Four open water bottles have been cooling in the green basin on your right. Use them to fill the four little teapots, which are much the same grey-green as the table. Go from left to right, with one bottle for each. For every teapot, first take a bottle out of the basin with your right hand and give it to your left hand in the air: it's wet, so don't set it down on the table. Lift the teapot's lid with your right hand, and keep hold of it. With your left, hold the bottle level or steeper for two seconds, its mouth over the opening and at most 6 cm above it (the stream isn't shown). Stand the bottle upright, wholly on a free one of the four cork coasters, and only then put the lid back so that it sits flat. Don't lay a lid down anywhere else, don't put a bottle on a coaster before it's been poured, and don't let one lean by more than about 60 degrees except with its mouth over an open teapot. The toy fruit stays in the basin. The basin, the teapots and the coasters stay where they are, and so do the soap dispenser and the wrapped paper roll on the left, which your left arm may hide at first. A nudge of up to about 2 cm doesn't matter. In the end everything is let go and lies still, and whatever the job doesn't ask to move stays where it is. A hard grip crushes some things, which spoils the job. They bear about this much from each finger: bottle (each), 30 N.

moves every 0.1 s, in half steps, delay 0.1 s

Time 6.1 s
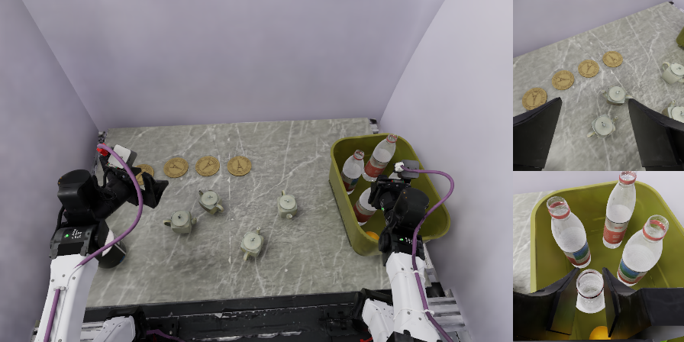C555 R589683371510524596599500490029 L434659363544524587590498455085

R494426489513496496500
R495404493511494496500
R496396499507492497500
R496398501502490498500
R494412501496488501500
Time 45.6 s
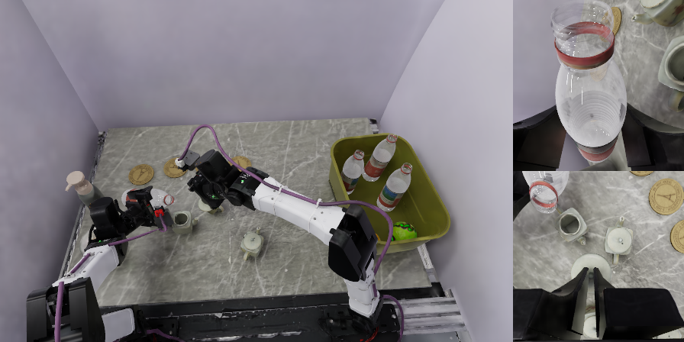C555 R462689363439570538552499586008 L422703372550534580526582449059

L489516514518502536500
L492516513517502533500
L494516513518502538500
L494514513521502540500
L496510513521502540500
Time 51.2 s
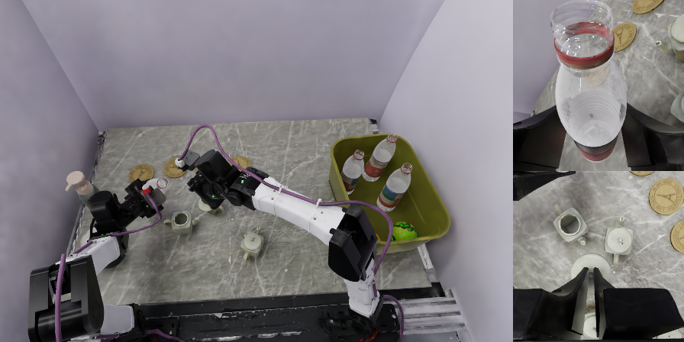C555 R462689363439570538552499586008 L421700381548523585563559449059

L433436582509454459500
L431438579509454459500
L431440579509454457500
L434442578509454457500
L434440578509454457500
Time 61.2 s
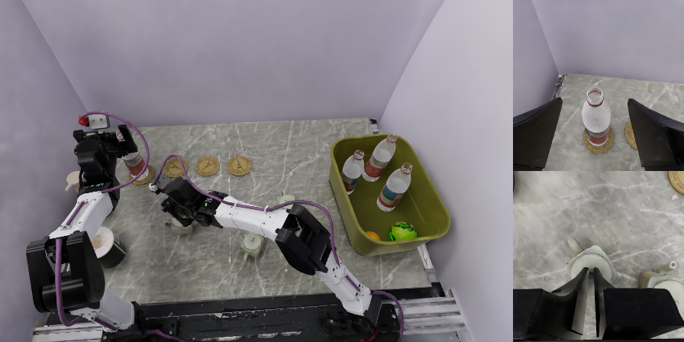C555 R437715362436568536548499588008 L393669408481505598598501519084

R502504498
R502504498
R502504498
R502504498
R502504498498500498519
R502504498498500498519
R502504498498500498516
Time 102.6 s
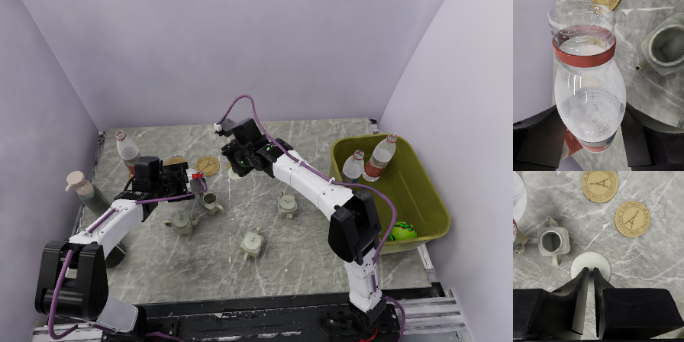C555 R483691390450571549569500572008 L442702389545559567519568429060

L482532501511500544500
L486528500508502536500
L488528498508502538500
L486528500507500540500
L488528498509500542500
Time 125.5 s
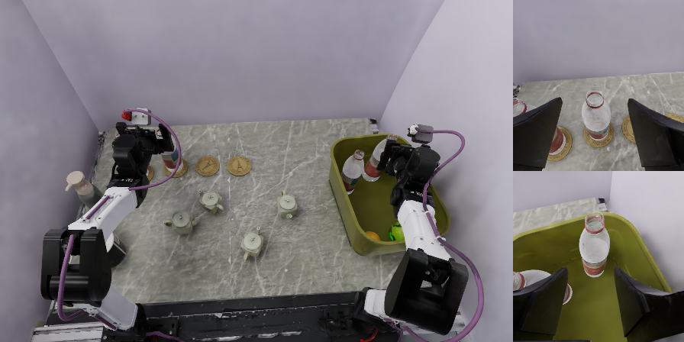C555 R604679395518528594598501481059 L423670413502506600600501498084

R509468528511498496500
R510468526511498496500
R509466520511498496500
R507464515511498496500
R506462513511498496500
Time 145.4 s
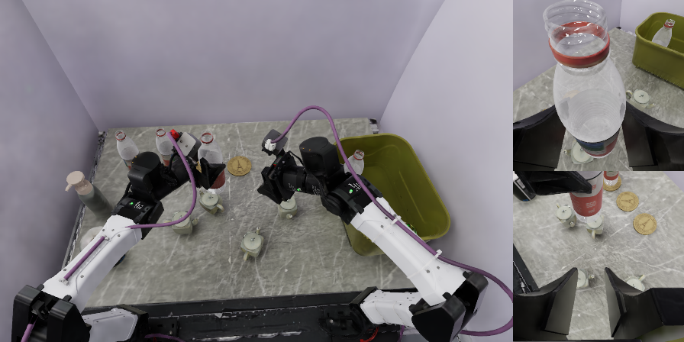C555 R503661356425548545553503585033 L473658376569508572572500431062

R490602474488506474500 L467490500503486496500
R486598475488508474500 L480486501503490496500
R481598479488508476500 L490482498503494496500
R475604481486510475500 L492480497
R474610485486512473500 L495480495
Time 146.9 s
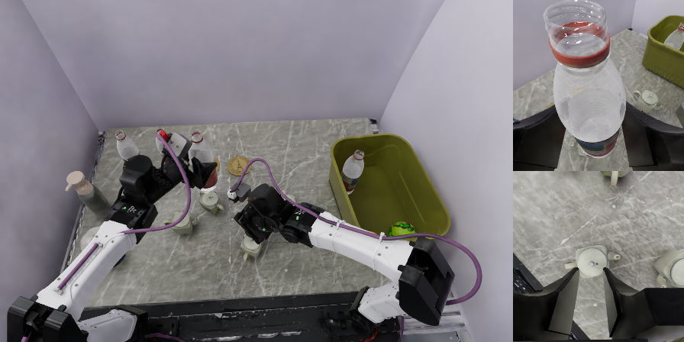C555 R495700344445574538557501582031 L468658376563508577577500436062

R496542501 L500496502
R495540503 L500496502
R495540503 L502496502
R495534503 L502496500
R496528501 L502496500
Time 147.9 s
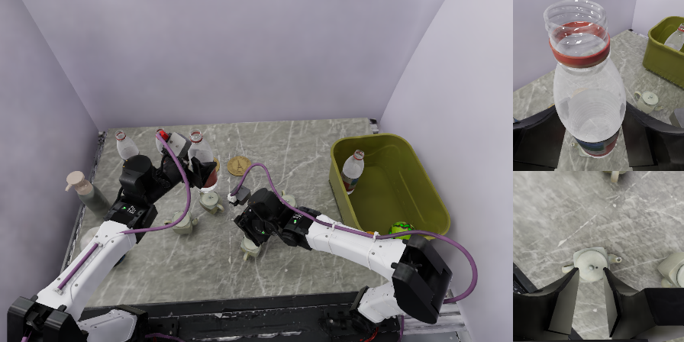C555 R494705344445574538557500582031 L467657377563507577577500437062

R500514500
R500504502
hold
hold
hold
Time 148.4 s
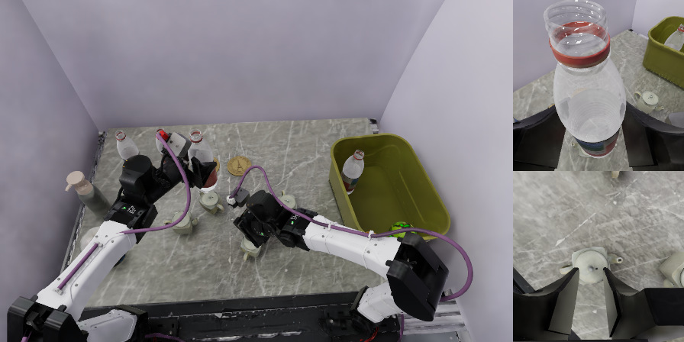C555 R494707344446575538558500582031 L467657377563507577577500437062

hold
R500508498498500498500
R500520498497500495500
R501528496495500493500
R503534496493500493500
R503534496493500493500
R503532496493500493500
R503528496493500493500
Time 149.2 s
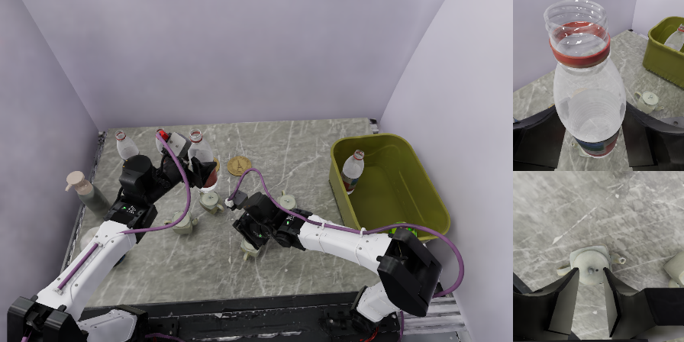C555 R494712344449578536558500582031 L467657377563507577577500437062

R503526496495500493500
R501516496
R500508498
hold
hold
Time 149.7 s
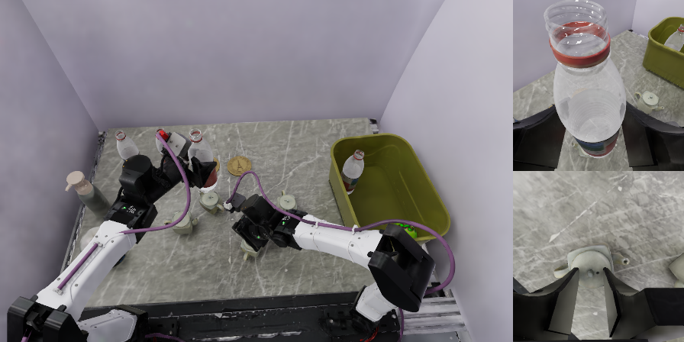C555 R495716343452581534558500582031 L467657377563507577577500437062

R500500498498500500494
R500502498498500500494
R500502498498500500488
R500500498498500500488
R500500500500500500488
R500500498500500500490
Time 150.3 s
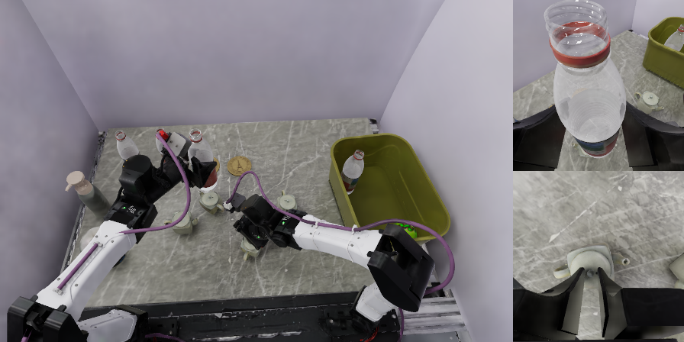C555 R495716343452581534558500582016 L467657377563507577577500437062

R502500498500500500492
R502500498498500500494
R502502498498500498495
R502502498498500498495
R502500498498500498495
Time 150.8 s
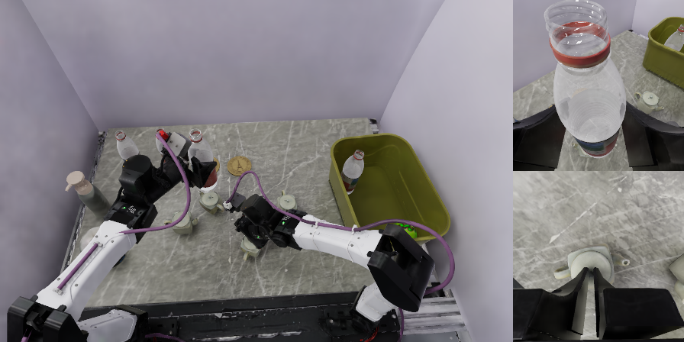C555 R494716344452581534558500581008 L467657377563507577577500437062

R500486498502500502504
R498472500505500507500
R496454501508500512500
R493438503511500516500
R491412507516500523500
R488396508521500530500
R515402517516504523500
R540414527511508516500
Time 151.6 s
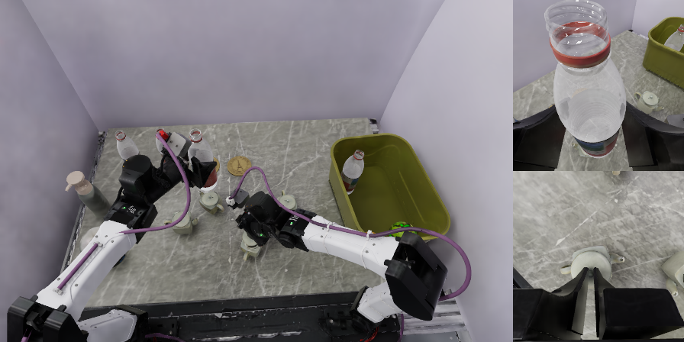C555 R494706344446574539558500581008 L467657377563507577577500437062

R548438529505508509500
R565460538500510500500
R571468537497508493500
R577466538495508493500
R575460537497506493500
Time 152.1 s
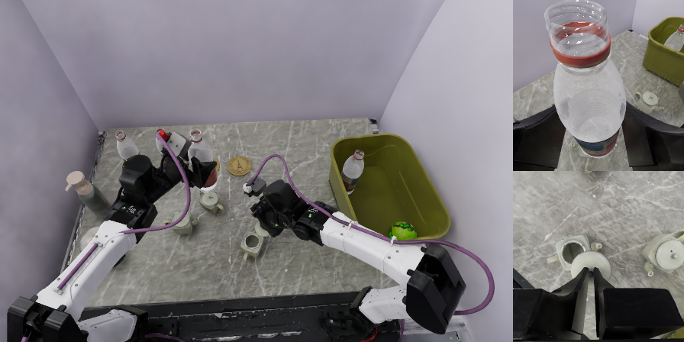C555 R505701349449575542565501576008 L467657377563507577577500437062

R566460532497504495500
R555464524499500496500
R543468520501498496500
R534472516500498498500
R520472512
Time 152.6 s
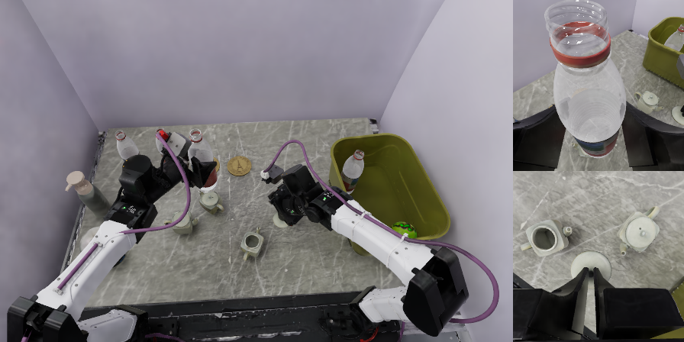C555 R518699354457581541570501571008 L467657377563507577577500437062

R516472513
R514472515506498503500
R513472517506498503500
R515470519506498503500
R513470520506498503500
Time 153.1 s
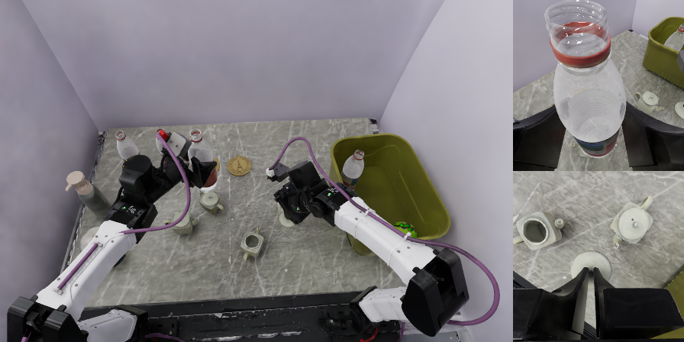C555 R522698354460582540571501570008 L467657377563507577577500437062

R515472519506498501500
R509474516506498503500
R504478513506498503500
R500478512506496503500
R498478512506496503500
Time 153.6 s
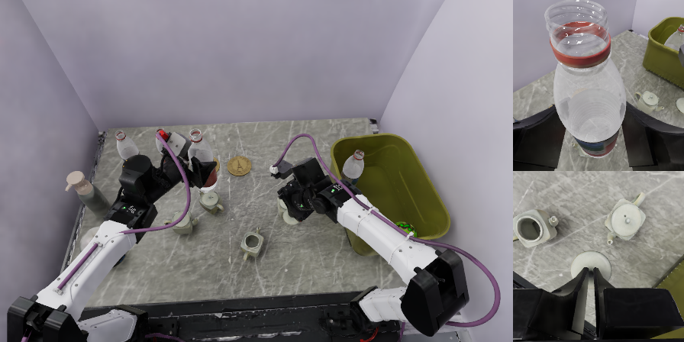C555 R524697355461583540572501570008 L467657377563507577577500437062

R498478514505496505500
R498478514507496505500
R498482512505498505500
R497488508
R495492505
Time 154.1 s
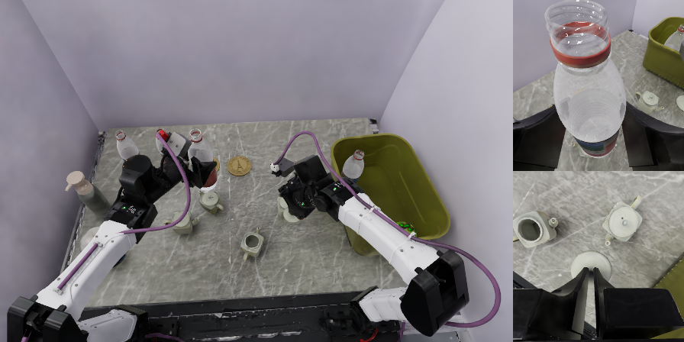C555 R525695357460582540571501570008 L467657377563507577577500437062

R497494504
hold
hold
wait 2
L504516489499498508500
L510534475497496516500
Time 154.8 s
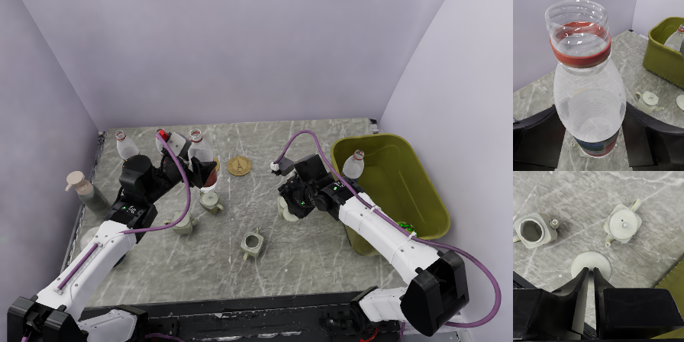C555 R524695357459582540571501571008 L467657377563507577578501437062

L515556460496492526500
L518578442494490535500
L510582443492488535500
L501586445491486539500
L497590447491482541500
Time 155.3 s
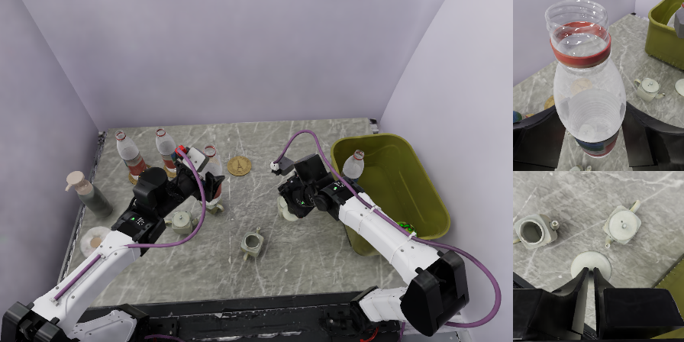C555 R524695357459581541571501571008 L473664369560515578578511438062

L497590449491484539500
L497594445491482541500
L493594448492480543500
L490588450495482542500
L489590447494482544500
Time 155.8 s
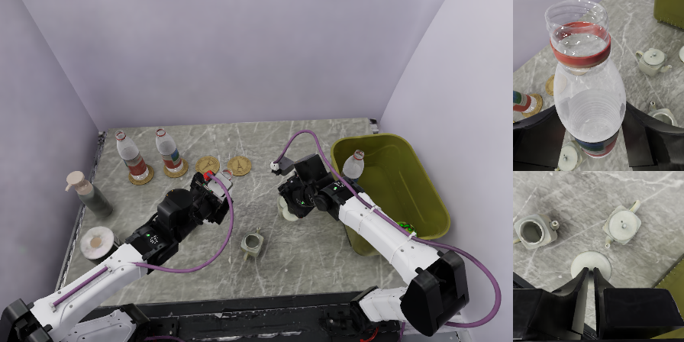C555 R524695357458581541571501571008 L478677359551530580577526441062

L485590449494480544500
L488586453495480542500
L488594451492480543500
L484602451492478547500
L482598452492478545500
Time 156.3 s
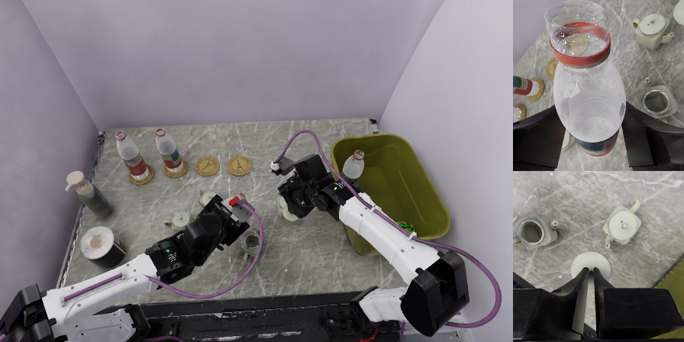C555 R524694357458581541571501571008 L482688349540540583572541445062

L474592453491478549500
L464582459491478551500
L460556471495480542500
L456532482495484542500
L449516491494486544500
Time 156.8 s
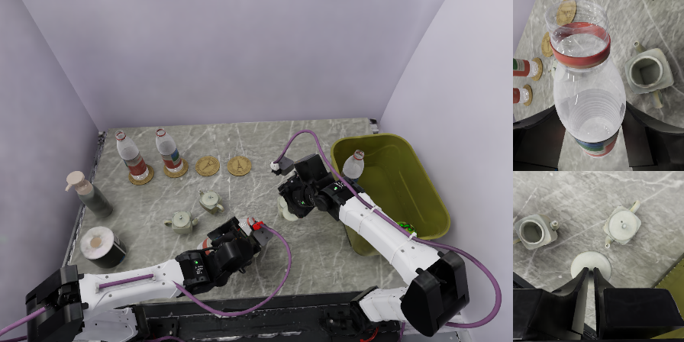C555 R524694357458581541571501571008 L483702341523553582562557446062

L446516493491488551500
L445526488488492559500
L444534484487494561500
L444534484488494559500
L448528485491496553500
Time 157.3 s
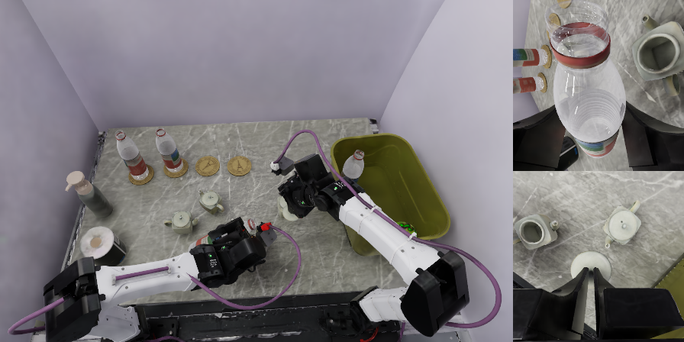C555 R524694357458581541571501571008 L479705341507560579549567444062

L453516488495496542500
L455510488494496544500
L457508491494496548500
L459506491493496554500
L455504490492498556500
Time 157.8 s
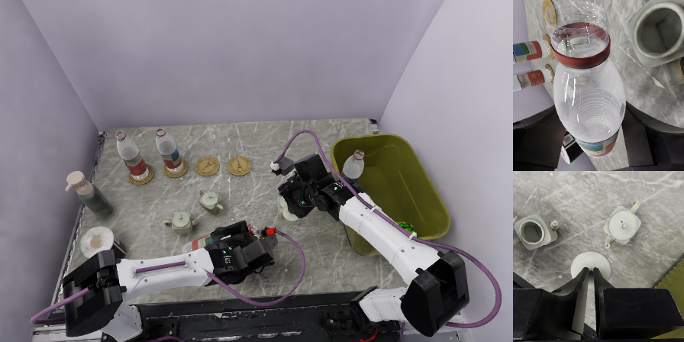C555 R524694357458581541571501571008 L477708340494565576536572441062

L453500488492498556500
L453492488495498554500
L455492490495498554500
L455492488494498556500
L455490490495498552500
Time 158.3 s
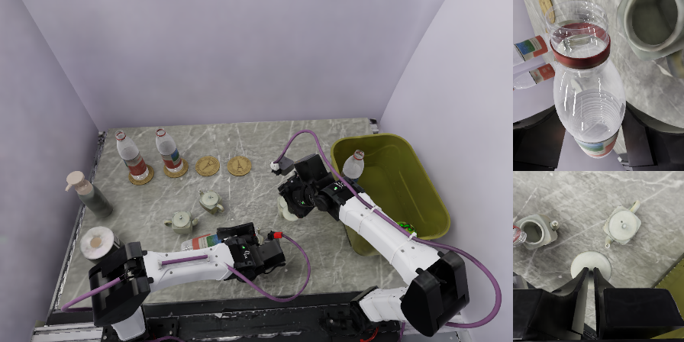C555 R524694357458581541571501571008 L476710340480566572519575436062

L457488491495498550500
L457486491497498540500
L461484491501498531500
L461484489502498525500
L465484492502500523500
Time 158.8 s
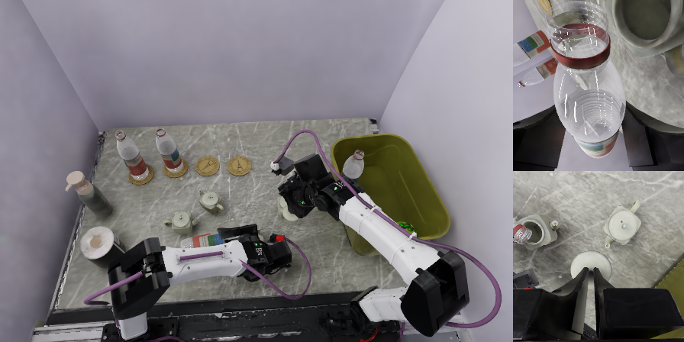C555 R524694357458581541571501571008 L475710340471566569509574434062

L467484492503500521500
L469484493503500521500
L471486493503500519500
L475490494502500514500
L480494497500500510500
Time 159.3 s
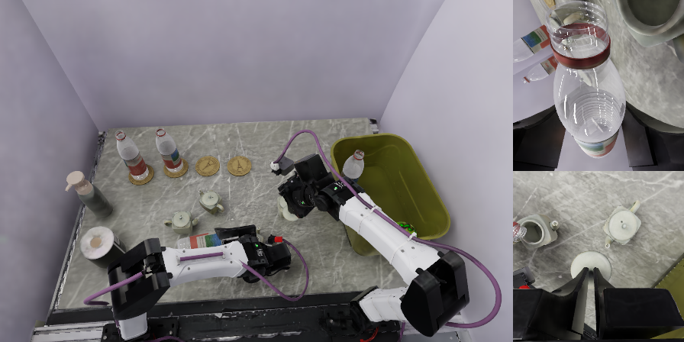C555 R524694357458581541571501571008 L473709339467563570505576435062

L486500498499500508500
L490502496
L494504497
L496504497
L498504500
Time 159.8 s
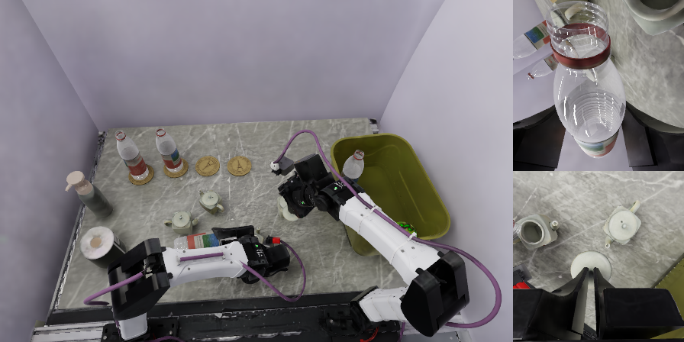C555 R524694357458581541571501571008 L471708339465561571502576435062

hold
hold
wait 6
L502502500502500490500
L504502501503500482500
L504500501507500473500
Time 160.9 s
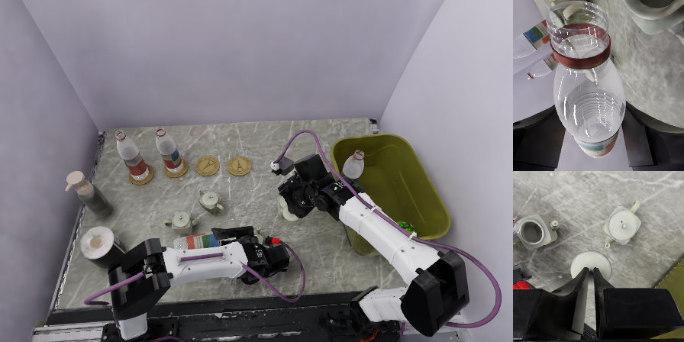C555 R524694357458581541571501571008 L471709339465561571502576435062

L510490502508500463500
L516486503512502451500
L522488504511502447500
L526492504512502443500
L533490508511502439500
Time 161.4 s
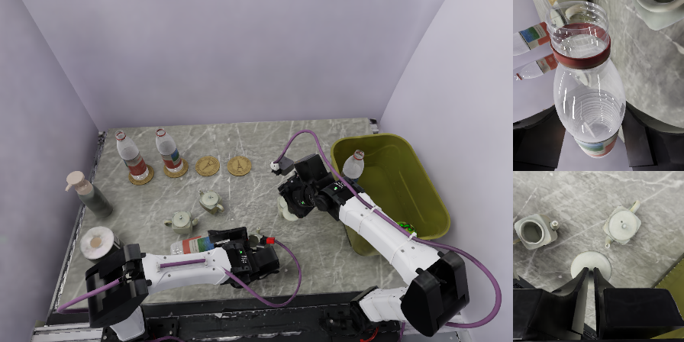C555 R524694357458581541571501571008 L469709338476562574515578439062

L537482510513502437500
L543470511513502435500
L549464512514504433500
L551464513514504433500
L552470515514504433500
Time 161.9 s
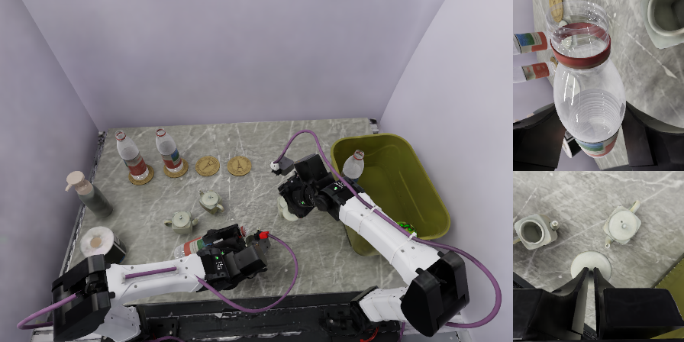C555 R524694357458581541571501571008 L472707338495561579539574446062

L556472516514504433500
L554462530516502432500
L549450543518500430500
L536432563517498438500
L526420573517496446500
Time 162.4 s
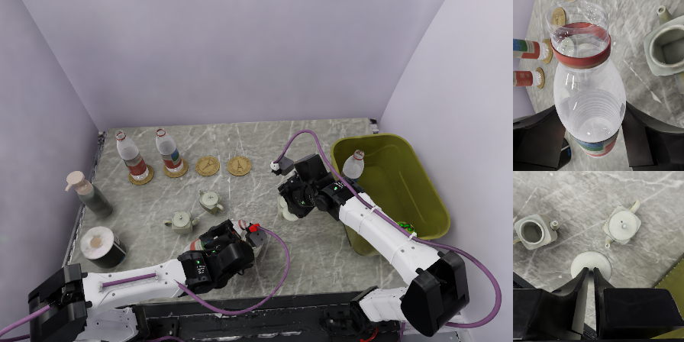C555 R524694357458581541571501571008 L475704342511554584561563452062

L519414578518498456500
L525426557514502466500
L526416559516504466500
L527404568518504465500
L519394580521500463500
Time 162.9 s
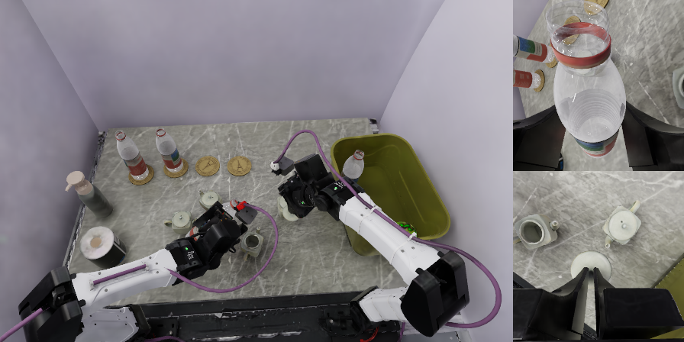C555 R524694357458581541571501571008 L472698353511549587572556459062

L521406567520502467500
L523408565520504467500
L523410569520504469500
L516402582522502467500
L518412570521502471500
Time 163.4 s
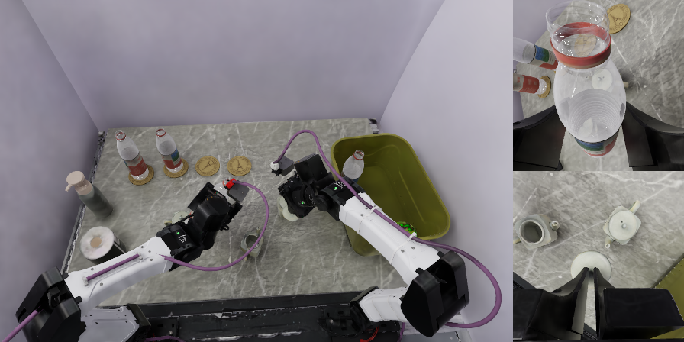C555 R524694357458581541571501571008 L469689364511543590580550467062

L520420570521504471500
L517424576522502469500
L510416593524500468500
L513420577524500470500
L515422578526502468500
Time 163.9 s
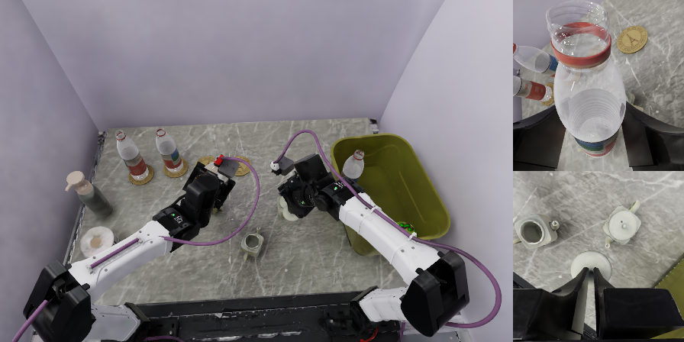C555 R524694357458581541571501571008 L465683376507538592586544475062

L516426582526502466500
L511426599529500462500
L510428583526500466500
L512432583528500464500
L513432588531500463500
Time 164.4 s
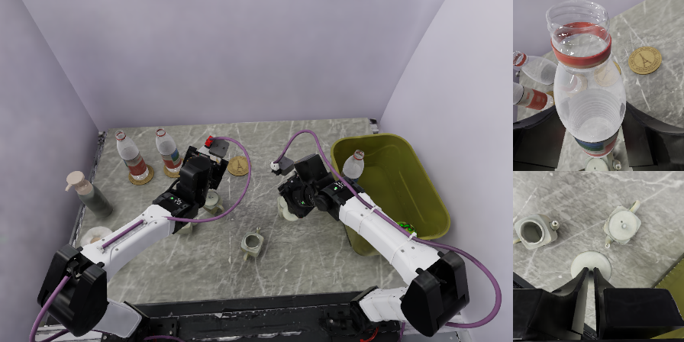C555 R524694357458581541571501571008 L461681389504533594591537483062

L506434605535498461500
L508438585532500467500
L506442584532500467500
L509438587535500463500
L504438604537496462500
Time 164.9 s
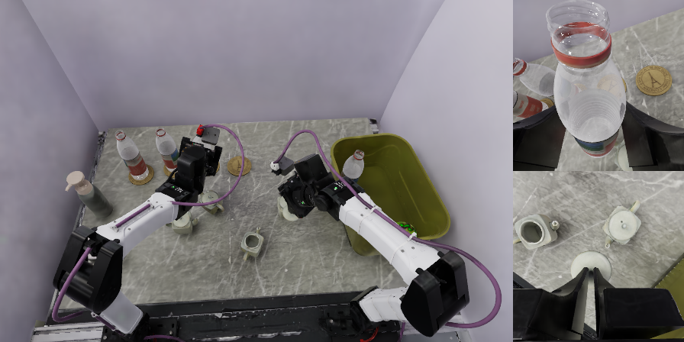C555 R524694357458581541571501571008 L457683401500528596596528492062

L506440584534500467500
R487504494502498500500 L502446582534498467500
R473508489502496500500 L504446584536500468500
R462508485502494502500 L501446600539496464500
R437508477505490505500 L498470595536498466500
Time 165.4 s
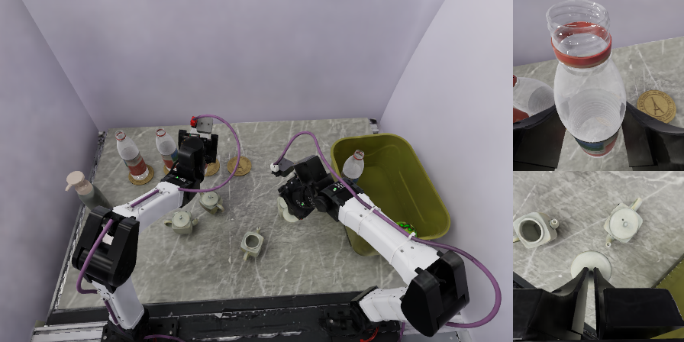C555 R524696356459582540571500571008 L454686415495521598598517501062

R420510472507488507500 L500490581534498469500
R418514472507488507500 L507490566533502473500
R413514473507490509500 L516492549532504477500
R410516478507492509500 L518490538534506481500
R411520476507492507500 L517486529533508483500
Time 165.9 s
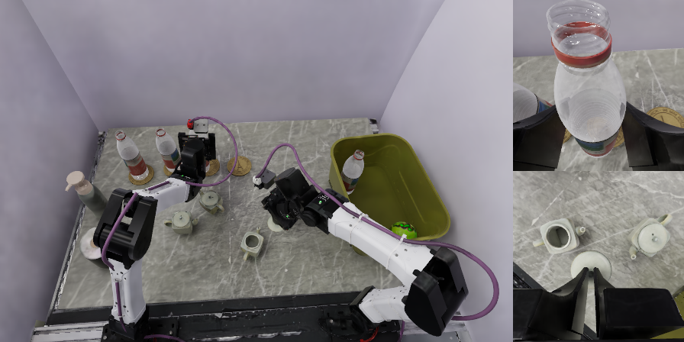C555 R511698349453580538564500577008 L451699425491519598599509508062

R416524479507492507500 L516486523529508485500
R430524484507494507500 L515490517524508488500
R441520490505496507500 L514482515522508488500
R446518493505496507500 L512476514522508490500
R452514494505496507500 L512480512520508489500
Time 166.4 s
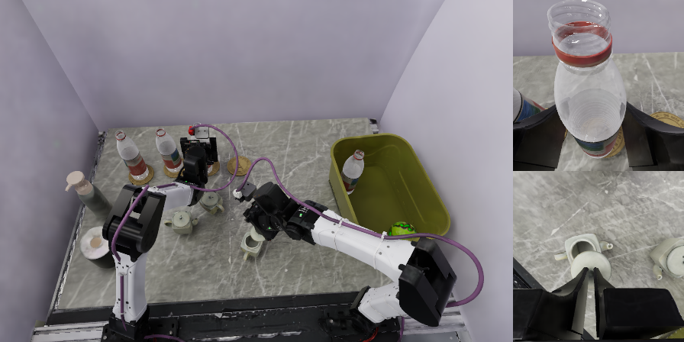C555 R499703344449578536559500581008 L452704427491513599599506508062

R464510496505498505500 L512478512518508491500
R474512498 L512484510515508493500
R480514501 L511488508514508492500
R484520501 L511492508514508492500
R484524499 L511496508511508494500
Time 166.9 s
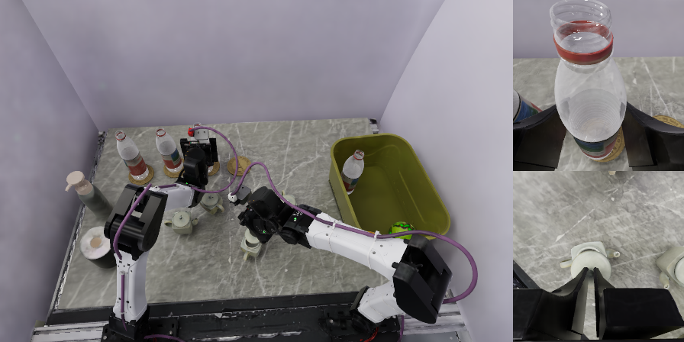C555 R496704344448577537558500581008 L452704427491510599600504508061

R484524499 L511500508509508493500
R482520499 L511504508509508495500
R482514499 L509504506507508495500
R482508499 L509504506507508495500
R482504499 L510504504505508497500
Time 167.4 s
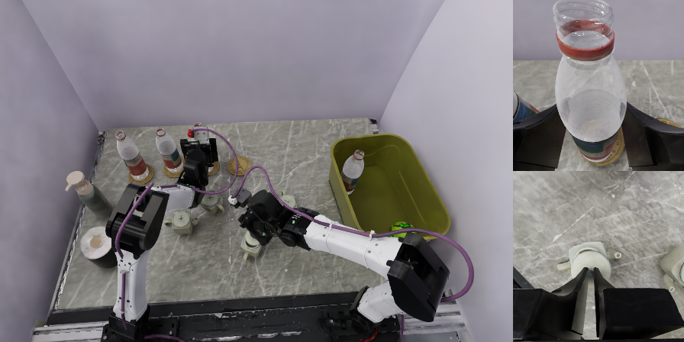C555 R496708344448577537558500581008 L452704428491507599600503509061

R484504499 L509504506505508497500
R484504497 L509504506505508497500
R486504498 L509504506505508497500
R492500499 L510504504503508496500
R496498501 L510504502503508496500
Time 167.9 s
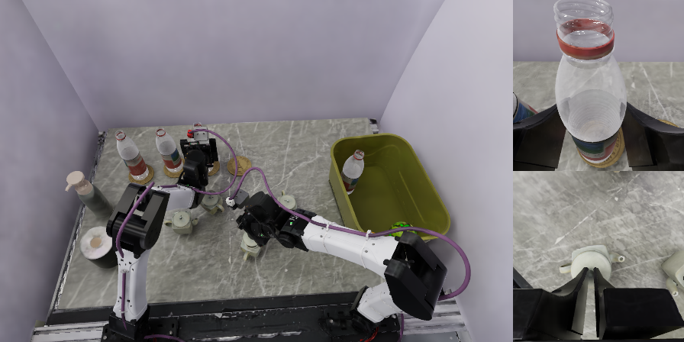C555 R494709343447576537558500582008 L452704428492506600600502508061

L510504500500506498500
L508504499
L506504499
L506504499
L504504499
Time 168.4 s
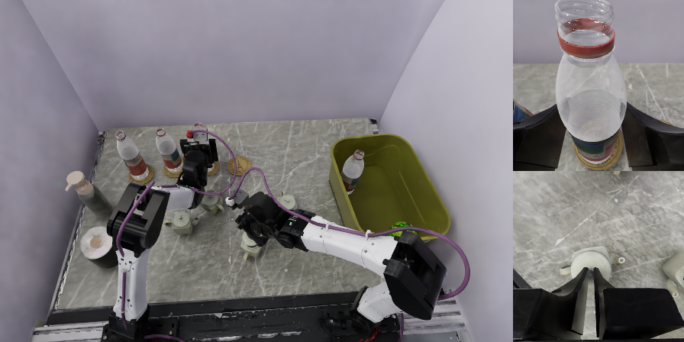C555 R494709344447576538558500582008 L452704428494504600600501505061

L502504498
hold
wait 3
L498502500498500500524
L498504500498500502524
L498500500500498500519
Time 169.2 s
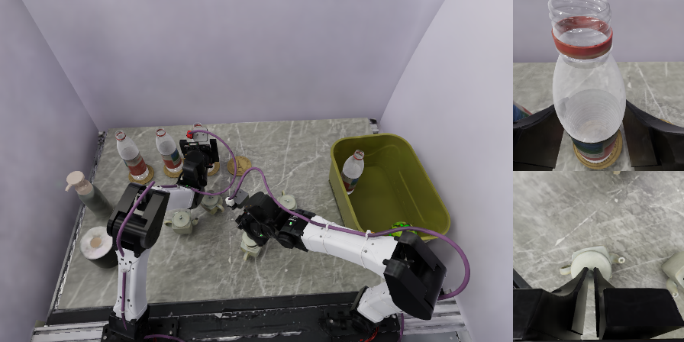C555 R494709344447576538558500582008 L453706428495506600600501505074

L500484502
L497476504508498499500
L495474505508498499500
L495474505508498499500
L499462484508498499500
L502452464506498499500
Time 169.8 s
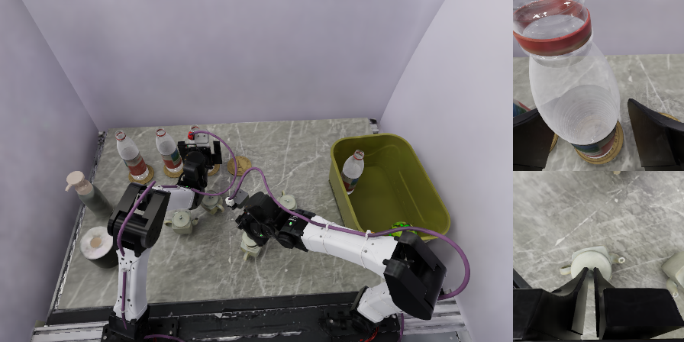C555 R494709344447576538558500582008 L453708428496509600600501504084

L502434443506498499500
L503404434509498497500
L507396448513498496500
R500506500498500498500 L504392452511498498500
R502510500 L500412455
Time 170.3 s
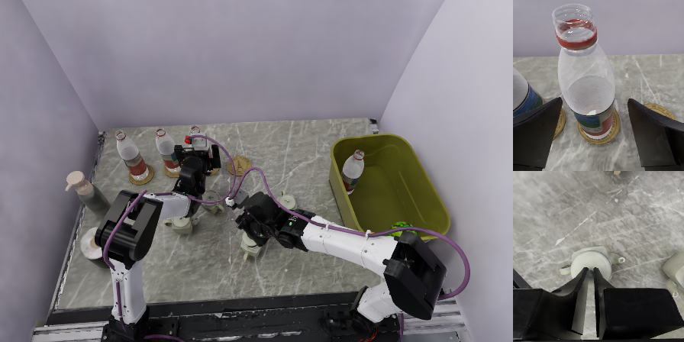C555 R494709344447576538558500582008 L453699419496506600600501504084

R502514500497500495500 L498428453
R502514500 L499438459
R502516500497500495500 L500444464
R502514500 L498460467
R502514500497500495500 L497470471495498503500
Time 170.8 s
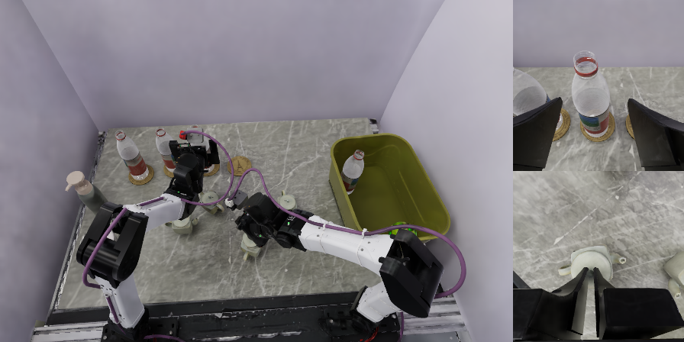C555 R494711344449577537558500582008 L454686413496503600600500504084

R502512500 L499472473
R502510500 L497476479
R502512500496500497500 L499480482
R502516500497500495500 L498486486
R502516500497500495500 L498488487
